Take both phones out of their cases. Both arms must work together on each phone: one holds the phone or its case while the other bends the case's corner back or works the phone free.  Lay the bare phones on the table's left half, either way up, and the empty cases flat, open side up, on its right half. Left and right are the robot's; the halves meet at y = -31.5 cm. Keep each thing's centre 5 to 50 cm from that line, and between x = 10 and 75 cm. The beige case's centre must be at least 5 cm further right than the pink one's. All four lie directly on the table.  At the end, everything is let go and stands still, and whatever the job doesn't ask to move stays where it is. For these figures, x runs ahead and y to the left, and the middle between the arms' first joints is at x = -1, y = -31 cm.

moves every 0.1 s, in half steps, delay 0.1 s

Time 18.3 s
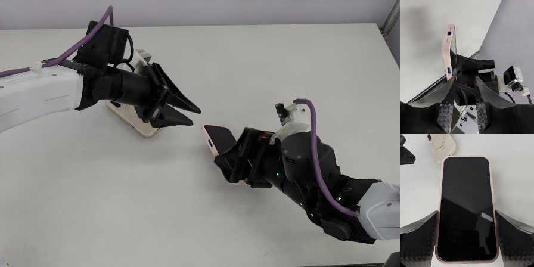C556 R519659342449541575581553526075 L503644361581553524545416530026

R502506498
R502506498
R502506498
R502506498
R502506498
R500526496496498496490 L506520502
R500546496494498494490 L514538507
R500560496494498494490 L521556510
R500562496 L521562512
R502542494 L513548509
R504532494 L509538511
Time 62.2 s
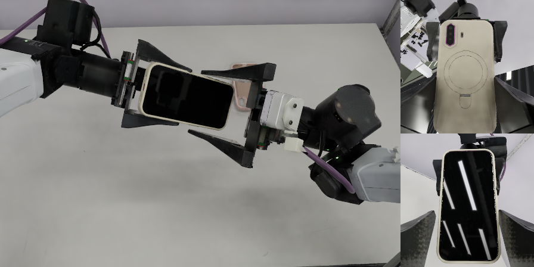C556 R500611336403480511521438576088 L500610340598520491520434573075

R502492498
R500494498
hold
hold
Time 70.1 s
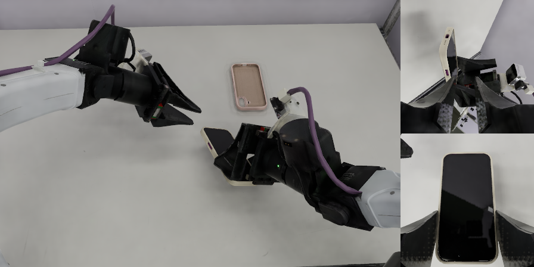C556 R518660341446550568581553526075 L503645362581554524546417530026

R500558496 L520552505
R505566490 L522568506
R507546490 L516566505
R502526494 L514564507
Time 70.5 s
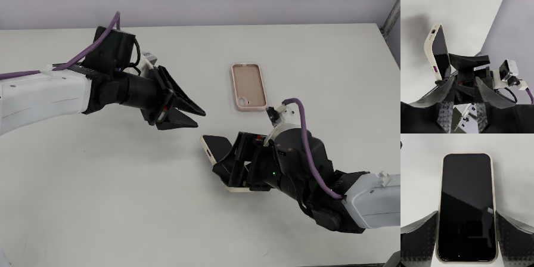C556 R518668341446551567581553525075 L506648362582552524545416528026

R500514496 L511554509
R503520492 L513552509
R507528488 L512554507
R509530487 L508552503
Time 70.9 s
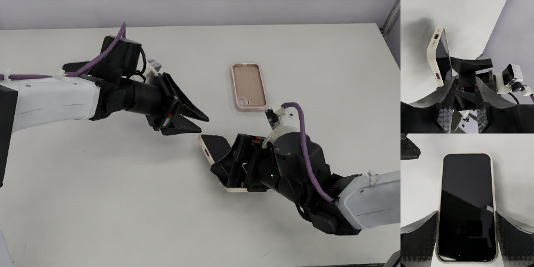C556 R517669343445547569580554527075 L507653362582552524545415528026

R509526487 L508548503
R509524487 L508546503
R509524485494498500490 L508546501
R511526485494498498490 L508546501496498504500
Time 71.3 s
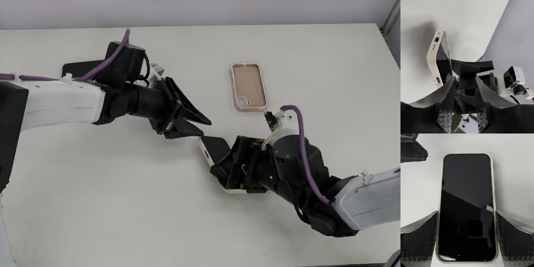C556 R517670343445547569580554527075 L509656363582552525545415528026

R511524483492498497490 L504542500496498504500
R511524483492500497490 L502536500496498504500
R511522483494498498490 L500532500496498504500
R511522483494498498490 L500532500496498504500
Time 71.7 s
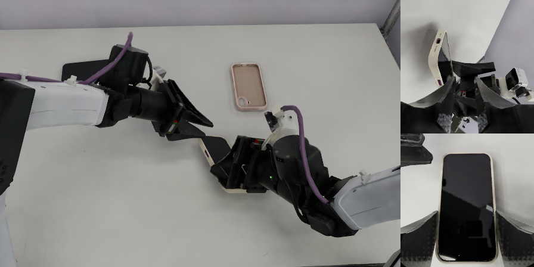C556 R517671343445547569580554527075 L510657363582552525545415528026

R509522481494498498490 L498532498496498504500
R509520483494498498490 L498532498496498504500
R505512490 L498530498494498504500
R500504496 L500520498
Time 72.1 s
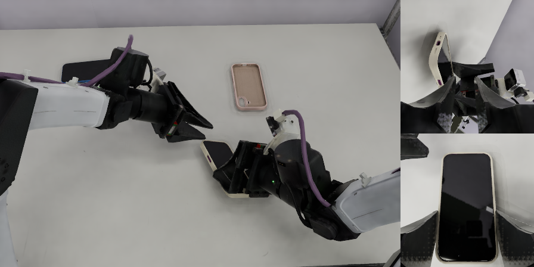C556 R518673341445548568580554526075 L509660363581552525545416529026

R500504496 L502506500
R500504496
R500504498 L500496502
L500496502
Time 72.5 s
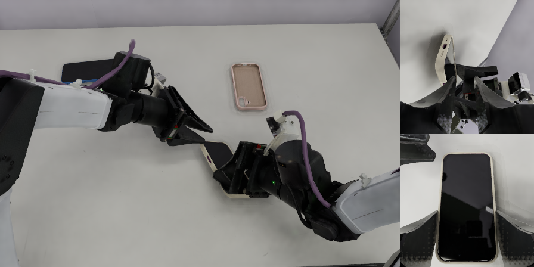C556 R518673341445548568580554526075 L509662362581554524546417531026

L500496502
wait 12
L502504502502500498500
L504508504504500498500
L504510504
L500516500
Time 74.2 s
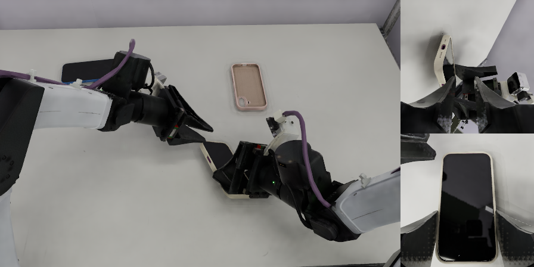C556 R518673341444548568580554527075 L510661363581553525546416529026

L494524498
L492528493
L491532489
L493530487
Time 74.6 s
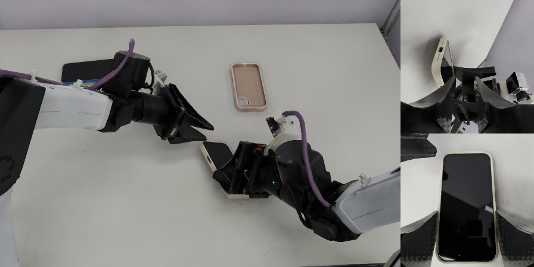C556 R518673341444548568580554527075 L510661363582552526545415528026

L493528489
L495524492
L494522494
L495522492
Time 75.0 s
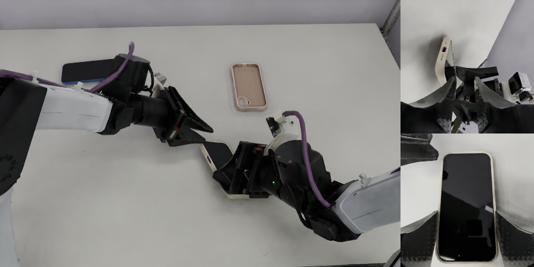C556 R518673341444548568580554527075 L510662363582552526545415528026

L495522492
L495520492
L496512496
hold
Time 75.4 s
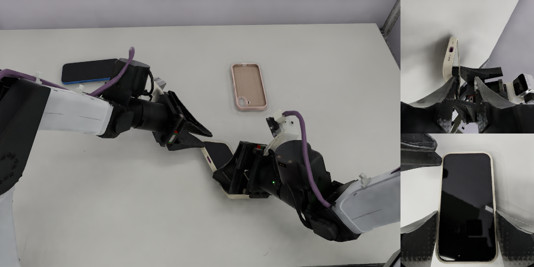C556 R518673341444548568580554527075 L509665362581553525546416529026

L498498502
hold
hold
hold
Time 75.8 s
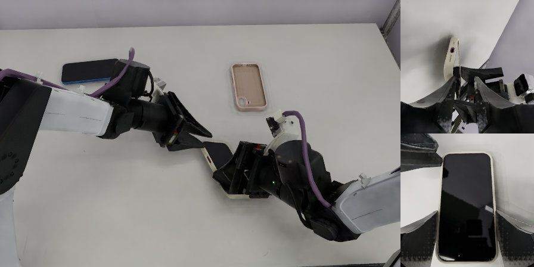C556 R518673341444548568580554527075 L509665362581553525545416529026

L496502500
L496506498
L496510496498500500500
L494514496
L492518495494500502491
L490522493492500503491
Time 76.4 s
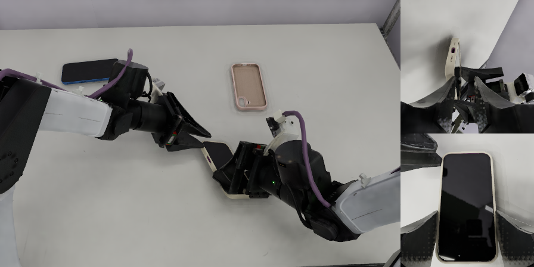C556 R518673341444548568580554527075 L509665362582552526545415529025

L488524493492498503494
L491522491492498503500
L493520491494498506500
L494518494494498506500
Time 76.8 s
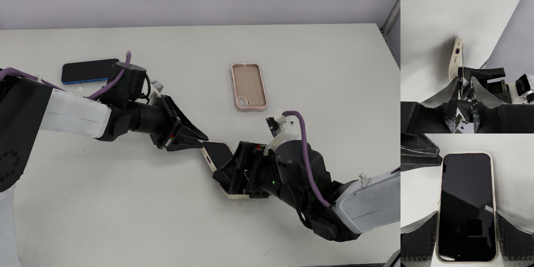C556 R518673341444548568580554527075 L508667362582552525545416530017

L494516494494500504500
L494516494494500504500
L494516494494500506500
L496516494494500506500
L496514494496500506500
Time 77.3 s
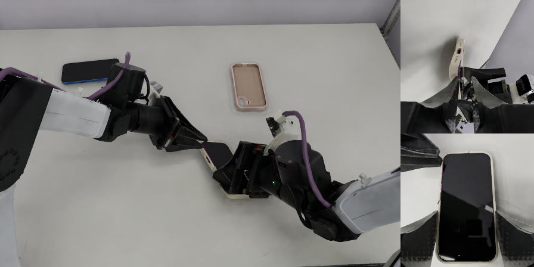C556 R518673341444548568580554527075 L507667362582552525545416531017

L498512494
L500508496
L502504496
hold
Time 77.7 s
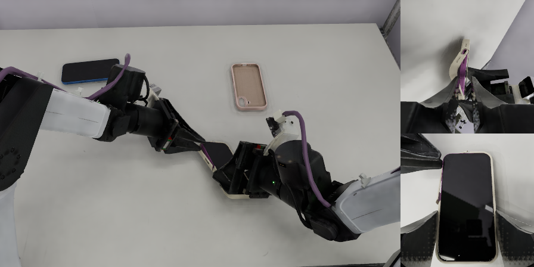C556 R518673341444548568580554527075 L506669361580554524546417533017

L504498500
L504494502
L504494502
L504494502
L504494502
L504494502
L504494502
L502494502
L502494502
L504494502
L502494502
L502494502
L502496502
L502496502
L504500502500500498505
L504504500500500498505
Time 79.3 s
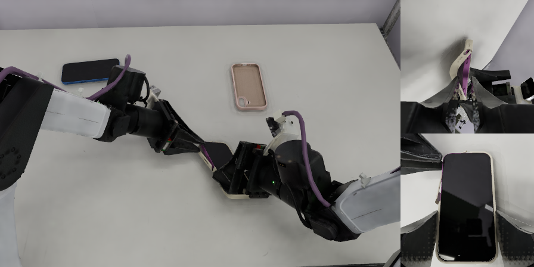C556 R518673341444548568580554527075 L506670361580555524547418533018

L508506501500500498508
L510508503500502498505
L514510503502502498500
L518512505
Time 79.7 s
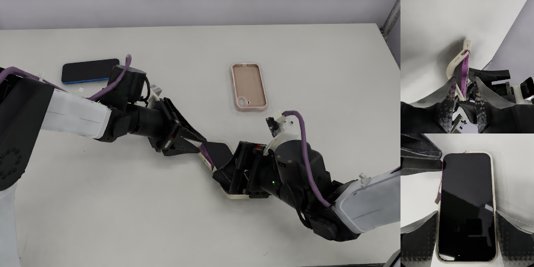C556 R518673341444548567580554527075 L507670361580555524547418532026

L521508508504502496495
L521504510506500496495
L513502511
L507502511
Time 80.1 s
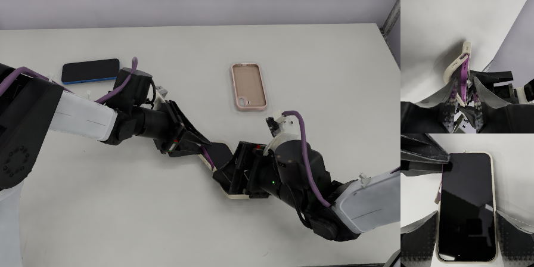C556 R518673341444548567580554527075 L510671361581554524547416529021

L501502508
L499504508
L499506508
L499506508
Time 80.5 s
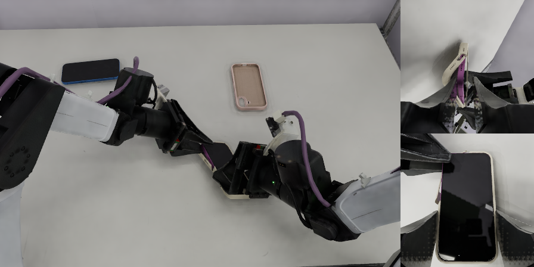C556 R518673341444548567580554527075 L510670361581553524546416528021

L499506508
L498504506
L498500506
L498498504
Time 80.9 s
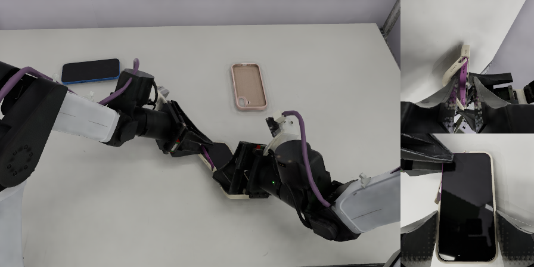C556 R518673341444548567580554527075 L510671362581553524546416529021

L498498504
L498498504
L498498504
hold
L500496502502500496479
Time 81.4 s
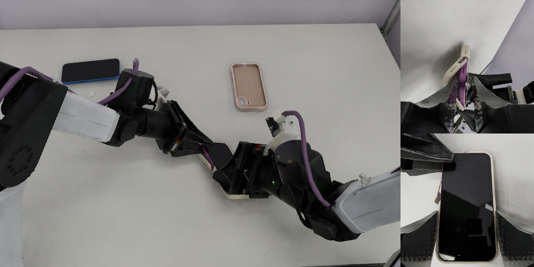C556 R518673341444548567580554527075 L510671362581553525546416530021

L502496500505500492478
L502496500505500490487
L504492500505500490492
L504490500503500492493
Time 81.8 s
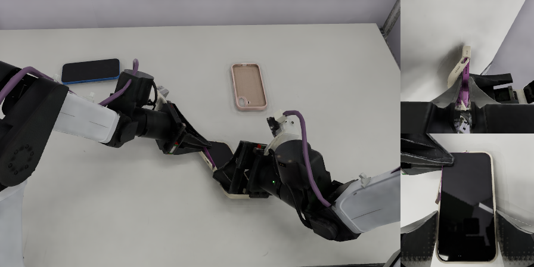C556 R518673341445548568580555526075 L510672362581552525545415528008

L504490500502500494493
R498502496 L508482503504502494493
R496506496 L514474505508504497493
R496506496 L517464509512506497493
R498506498 L521454514516508499493
R498506498 L525444518516508499493
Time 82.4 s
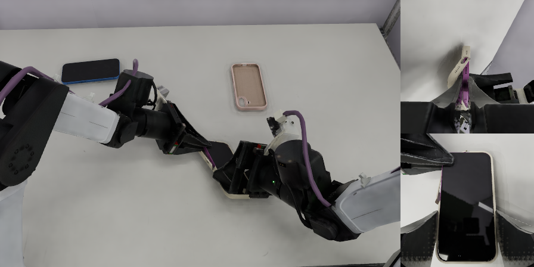C556 R518673341445548568579555525075 L511671362582552525546415527008

R498506498 L529436520518508497493
R498504498 L530428522518506495493
R498504496 L534420525517504493493
R498504496 L530418532517504491493
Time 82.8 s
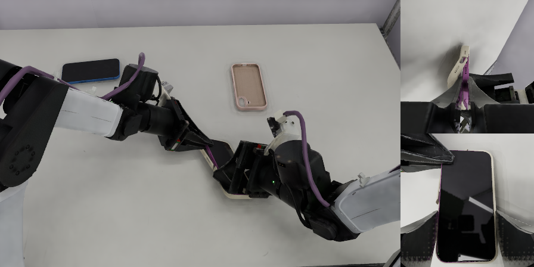C556 R518674342445549568580555525075 L512671363580555523550417525008

R496502496 L525414542517502489493
R496502496 L511416563515502485493
R496500496 L492432576511500487493
R496498496 L472456582501498490493
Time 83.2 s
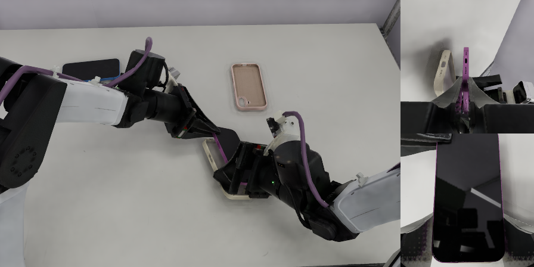C556 R519674342446549568580554525075 L515663369581552526549415519008

R496498496 L458480579491498491493
R496498496 L464492547486502493493
R498498496 L454482525488500495493
L445464510492496497493
